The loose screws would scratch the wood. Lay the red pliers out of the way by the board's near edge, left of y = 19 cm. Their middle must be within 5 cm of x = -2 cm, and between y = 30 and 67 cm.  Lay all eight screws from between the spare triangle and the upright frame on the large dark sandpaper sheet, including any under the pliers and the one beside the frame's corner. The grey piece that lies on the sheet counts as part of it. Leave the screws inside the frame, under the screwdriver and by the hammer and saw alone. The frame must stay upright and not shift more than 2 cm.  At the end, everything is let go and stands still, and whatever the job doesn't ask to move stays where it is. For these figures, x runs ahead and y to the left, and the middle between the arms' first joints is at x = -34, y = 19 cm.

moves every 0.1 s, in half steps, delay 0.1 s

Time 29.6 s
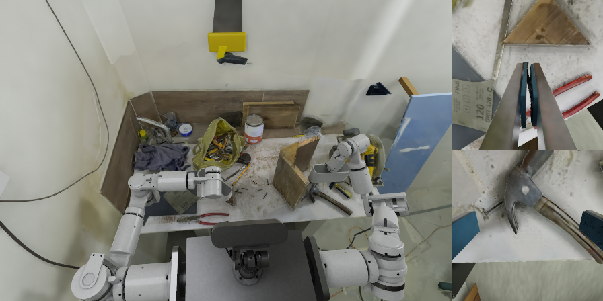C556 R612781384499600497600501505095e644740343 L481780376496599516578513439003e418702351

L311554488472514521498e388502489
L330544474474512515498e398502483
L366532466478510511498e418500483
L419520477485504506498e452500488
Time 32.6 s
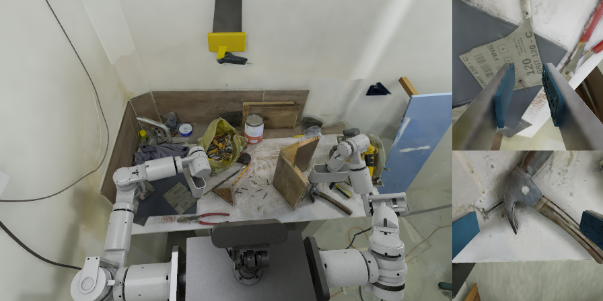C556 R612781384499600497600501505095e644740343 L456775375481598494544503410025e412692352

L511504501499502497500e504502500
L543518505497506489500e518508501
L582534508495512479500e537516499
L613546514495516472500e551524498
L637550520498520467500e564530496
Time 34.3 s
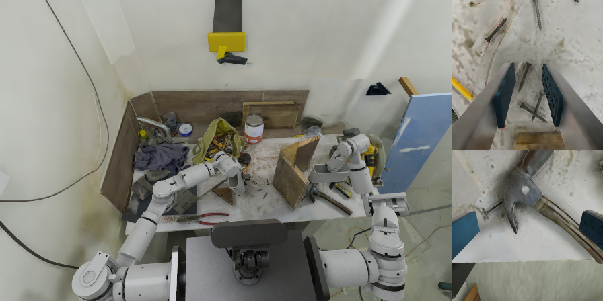C556 R612781384499600497600501505095e644740343 L523794391537593504509500400025e442707346

L500510504
L500522509499498497500
L501520507
L501516503
L500514500
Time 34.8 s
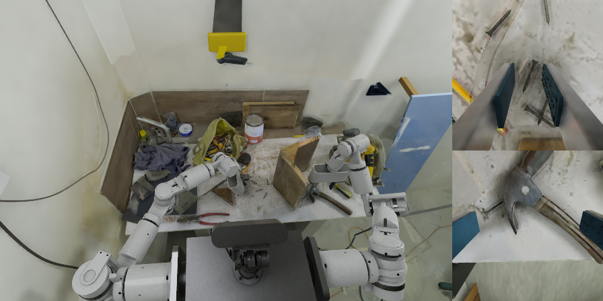C556 R612781384499600497600501505095e644740343 L522797393538592504510500401025e443709345

L500510500
L500508500
L500506500
hold
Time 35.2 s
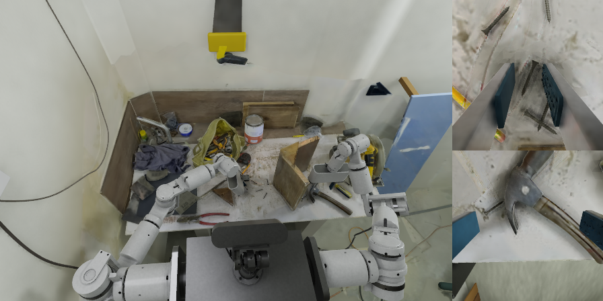C556 R612781384499600497600501505095e644740343 L523799393538592504510500401025e444710344

L500502500500500500474
L500502500500500500474
L500500500500500500485
hold
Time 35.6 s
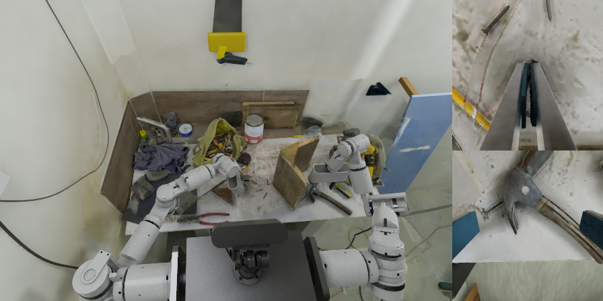C556 R612781384499600497600501505095e644740343 L523799393538592504510500401001e444710344

hold
hold
hold
L492474498
L485448494
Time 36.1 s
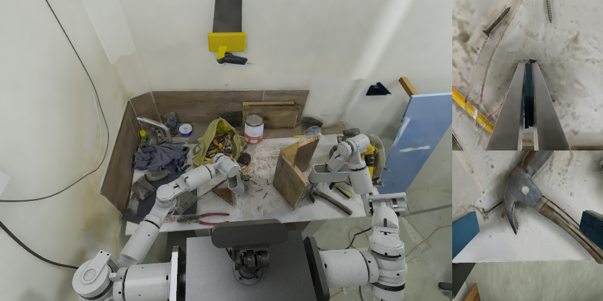C556 R612781384499600497600501505095e644740343 L523799392538592503510499401000e442709345

L457440488496484500500e416442534
L432440479489470499500e391436534
L454466493494484499500
L486492504
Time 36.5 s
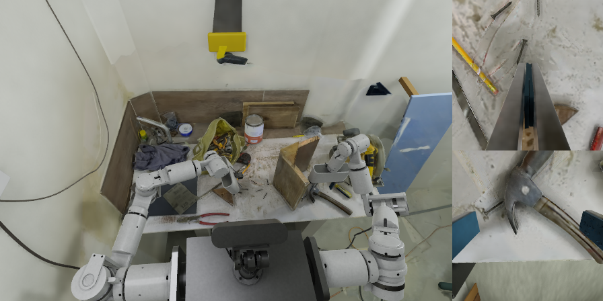C556 R612781384499600497600501505095e644740343 L514787389539592504523494403000e428700351

hold
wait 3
L508508502502498501526
L515518506503498499526
L519520506504500497518
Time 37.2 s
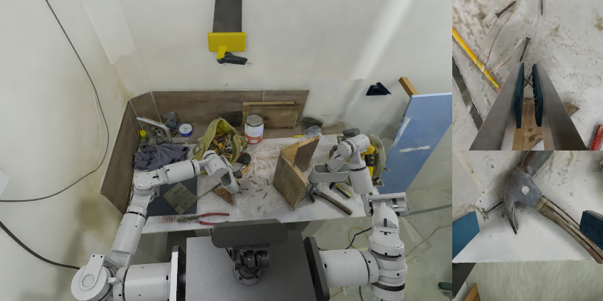C556 R612781384499600497600501505095e644740343 L514787389539592505524495403014e427700351

L520520504503500499505
L519520503503500499500
L511512501
L512510502503500499500
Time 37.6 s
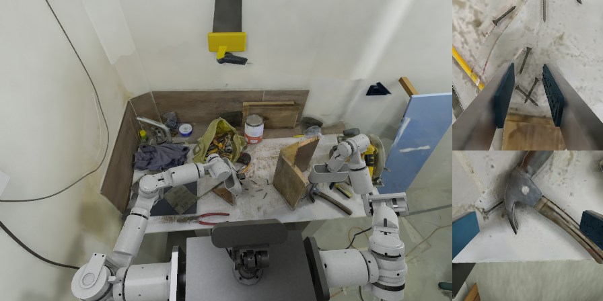C556 R612781384499600497600501505095e644740343 L518791390540592507524497403026e431702350

L519516503
L519520503503498499500
L519520503504498500500
L519520503
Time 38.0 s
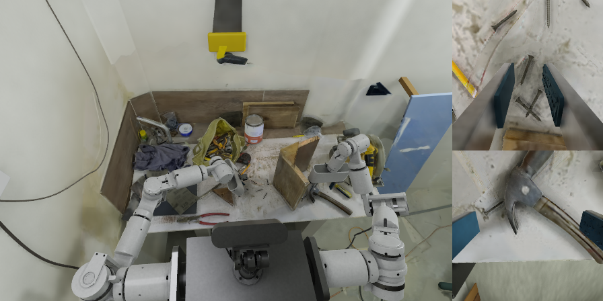C556 R612781384499600497600501505095e644740343 L521794391540591509525498403026e434704349

L512510502
L504510500
L500516500
L501514498
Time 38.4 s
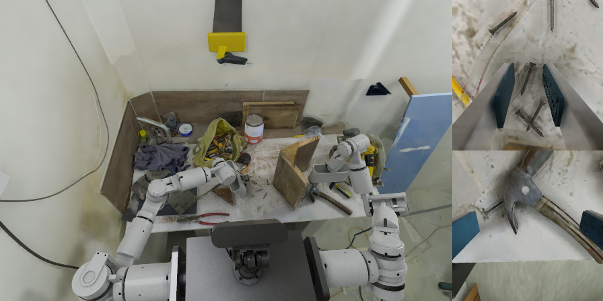C556 R612781384499600497600501505095e644740343 L523798392540591510525500403026e437707348

L501508498
L500506500
L500504500
L500502500501500498474
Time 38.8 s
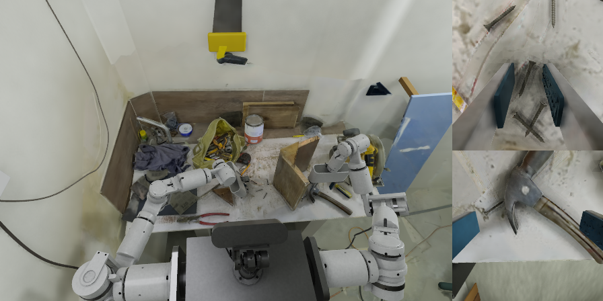C556 R612781384499600497600501505095e644740343 L523800392540591510525500403026e438708347

L500500500501500498474
L500500500500500500485
hold
hold
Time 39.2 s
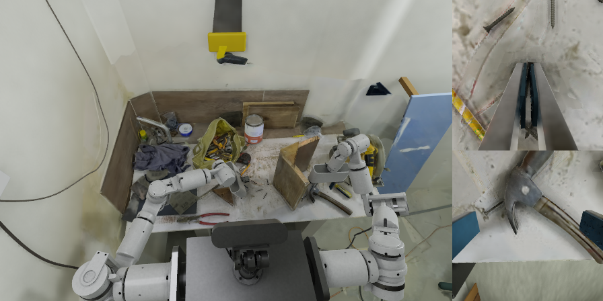C556 R612781384499600497600501505095e644740343 L524800392541591510525500403003e437708347

hold
L492474498
L483448498
L453440499496490511498
L428440495489480524498
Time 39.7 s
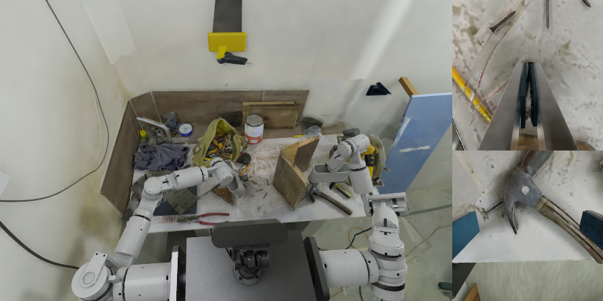C556 R612781384499600497600501505095e644740343 L520794391538592510526500404003e434703349

L457464499494490515498
L490490501
hold
hold
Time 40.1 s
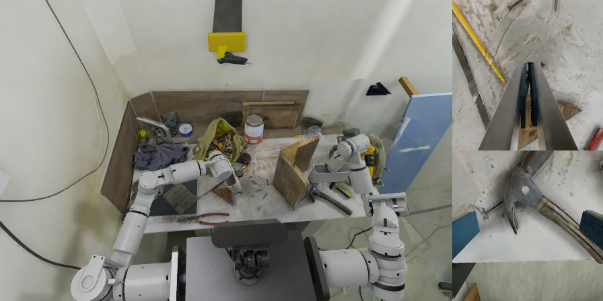C556 R612781384499600497600501505095e644740343 L513787391530595509533499406003e432696350

hold
L467508498497496505498e485500503
L377524492487484520498e438504510
L279536480479472534498e387510511
L220532462478466545498e353512502
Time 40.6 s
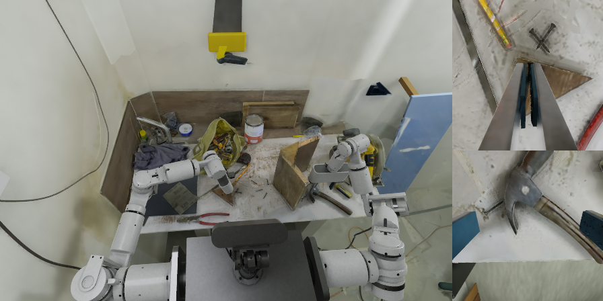C556 R612781384499600497600501505095e644740343 L494790389519598504541496409003e422697351

L214516449480466546498e349510489
L257502445484470537498e370508479
L348496461492480523498e417506480
L442498485497492510498e471502491
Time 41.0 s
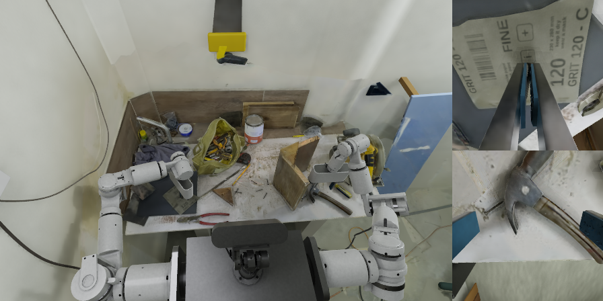C556 R612781384499600497600501505095e644740343 L439794378489599492562500421003e395698349

L491500500
hold
hold
hold
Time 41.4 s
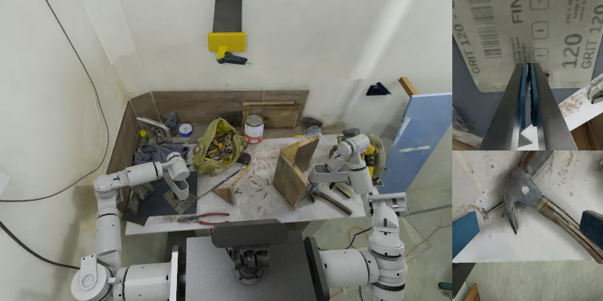C556 R612781384499600497600501505095e644740343 L436793377487599491563501422003e392699348

L500506500
L500512500
L500514500
L500512500
L500506500500500500514
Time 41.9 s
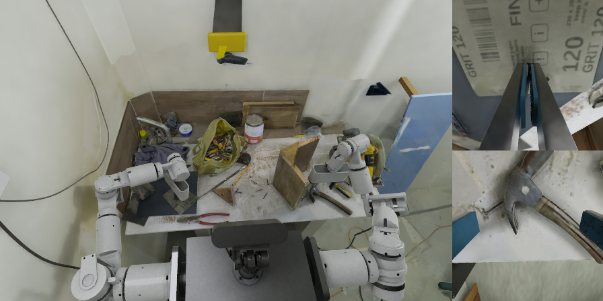C556 R612781384499600497600501505095e644740343 L436795377487599491563501423003e392700348

L500502500500500500512
L500500500500500500506
hold
hold
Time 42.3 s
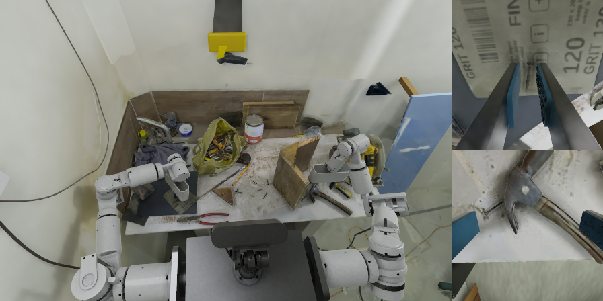C556 R612781384499600497600501505095e644740343 L436796377487599491563501423015e392700348

hold
L507474499500500500507
L516448500500500500507
L544440503500500500507
L571440504500500500505
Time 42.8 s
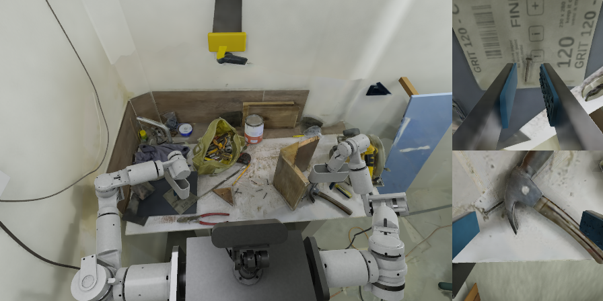C556 R612781384499600497600501505095e644740343 L437791377487599491563501423021e393697349

L585440503
L589438503
L552464501
L513492500
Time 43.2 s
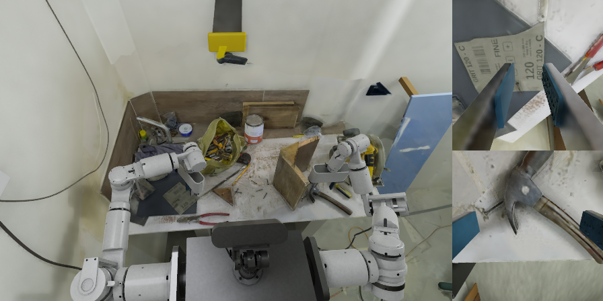C556 R612781384499600497600501505095e644740343 L454778378487599490563501422026e408690352

hold
hold
hold
L511508506503500499500e504504500
L540528522514498496500e522516501
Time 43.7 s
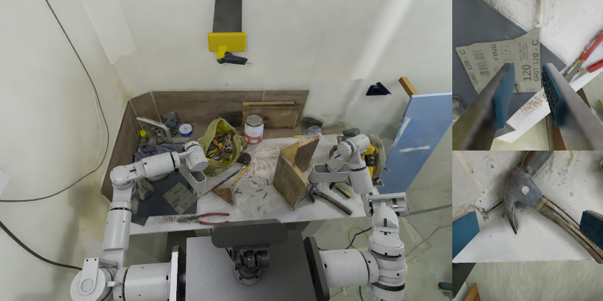C556 R612781384499600497600501505095e644740343 L457776378488599491563501422026e411690352

L582548542524496490500e543530501
L623562555529496484500e563544498
L658566552533496477500e576554494
L688560539535500469500e583558486
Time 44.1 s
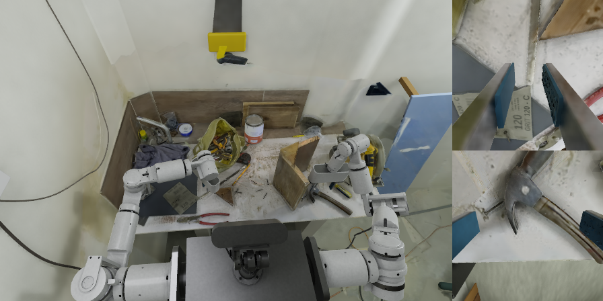C556 R612781384499600497600501505095e644740343 L473785387495600506566508425026e418695352

L711544519533506464500e585558478
L719526494526510460500e583556472
L710510469520514459500e576548469
L685496453516514463500e565538469
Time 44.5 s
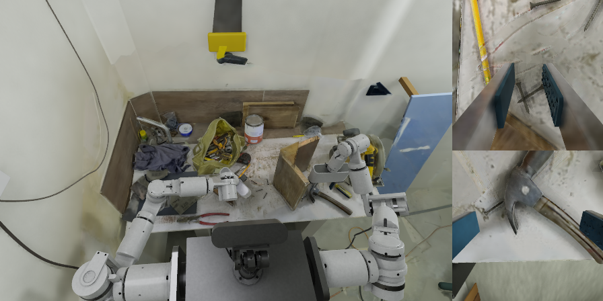C556 R612781384499600497600501505095e644740343 L518795392522593530567508426026e437707347

L640488451509512471500e548528474
L584490466505508482500e529516484
L530496487501502494500e511506492
L504500497
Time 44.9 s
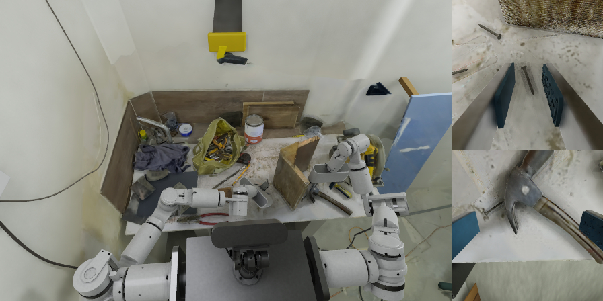C556 R612781384499600497600501505095e644740343 L549794383544583534562500421026e447714342

hold
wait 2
L501512503
L500524504
L501520503
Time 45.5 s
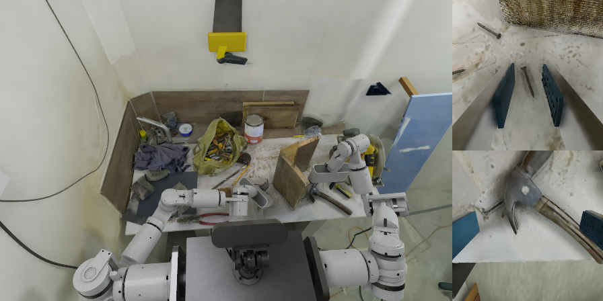C556 R612781384499600497600501505095e644740343 L549795384544583534562499422026e448715342

L502514501
L500514500
L500512500
L500508500
